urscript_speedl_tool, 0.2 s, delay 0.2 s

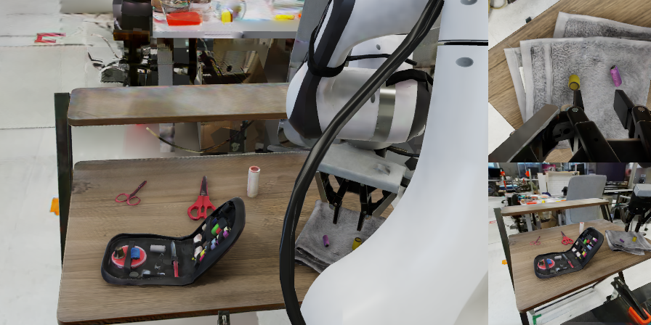R 212 624 806, 0 100 3, -92 -1 40, 37. Camera 704, 3 54 84, 100 -5 0

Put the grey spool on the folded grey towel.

speedl(in_tool([0.057, 0.098, -0.060, -0.01, 0.00, 0.40]), a=5)
rq_move(148)
